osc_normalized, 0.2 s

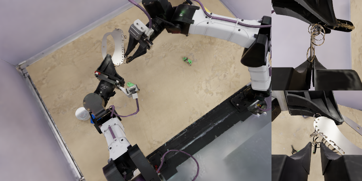R 404 123 224, -15 95 -26, 97 19 15, 18. L 432 183 239, 54 -84 5, -1 -7 -100, 2. Camera 159 252 809, 20 -14 -97, -55 -83 0

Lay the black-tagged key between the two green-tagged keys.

[-0.006, -0.028, -0.016, -0.064, -0.011, 0.003, 0.85, -0.014, -0.020, -0.023, 0.000, 0.000, 0.000, 1.00]
